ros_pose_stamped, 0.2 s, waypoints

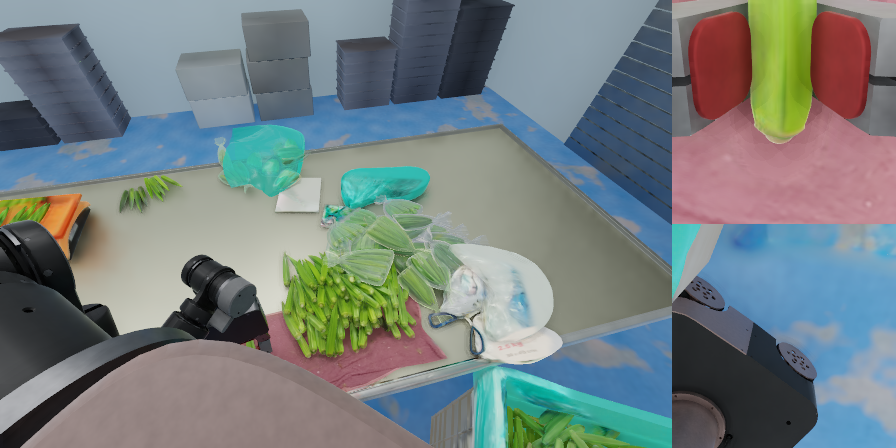R 143 -562 66, 0 0 -100, -79 -61 0, 106. L 171 376 9, -4 -4 -100, 77 -64 0, 19. Base. Head 30 48. Camera 66 41 862, 57 34 -75, 51 -86 -1
right_pose: {position: {x: 0.1429, y: -0.5624, z: 0.0665}, orientation: {x: -0.897, y: 0.442, z: -0.001, w: 0.002}}
right_gripper: {position: 0.1060}
left_pose: {position: {x: 0.1712, y: 0.3759, z: 0.0090}, orientation: {x: 0.905, y: 0.425, z: -0.026, w: 0.012}}
left_gripper: {position: 0.0186}
base: {forward: 0.0000, left: 0.0000, turn_left: 0.000}
head: {pan: 0.525, tilt: 0.840}

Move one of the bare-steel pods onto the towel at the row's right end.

right_pose: {position: {x: 0.1427, y: -0.5615, z: 0.0657}, orientation: {x: -0.896, y: 0.444, z: -0.001, w: -0.001}}
right_gripper: {position: 0.1058}
left_pose: {position: {x: 0.1685, y: 0.3766, z: 0.0110}, orientation: {x: 0.905, y: 0.425, z: -0.026, w: 0.012}}
left_gripper: {position: 0.0374}
base: {forward: -0.0002, left: -0.0001, turn_left: 0.000}
head: {pan: 0.522, tilt: 0.837}
